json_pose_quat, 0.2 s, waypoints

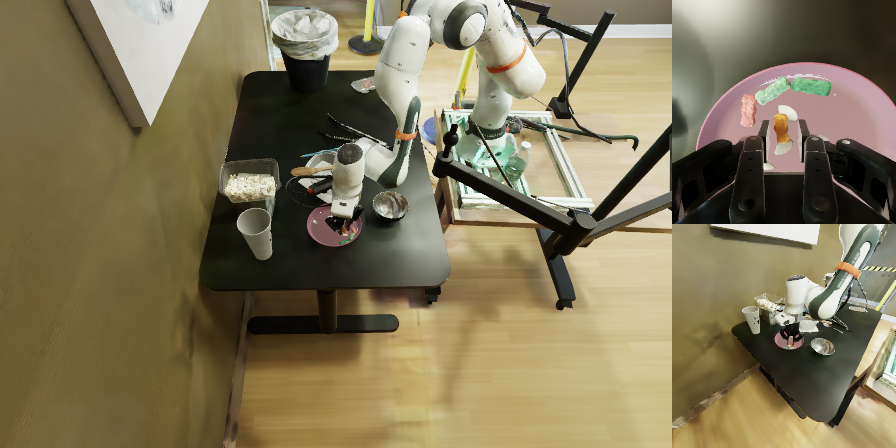R 475 331 17, 4 -2 -100, 81 58 2, 29. Camera 464 1075 1037, 3 -60 -80, -100 -5 0
{"arm": {"position": [0.475, 0.331, 0.017], "rotation": [0.020, 0.458, 0.889, 0.001], "gripper": 0.029}}

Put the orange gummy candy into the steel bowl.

{"arm": {"position": [0.474, 0.330, 0.016], "rotation": [0.019, 0.458, 0.889, 0.000], "gripper": 0.000}}
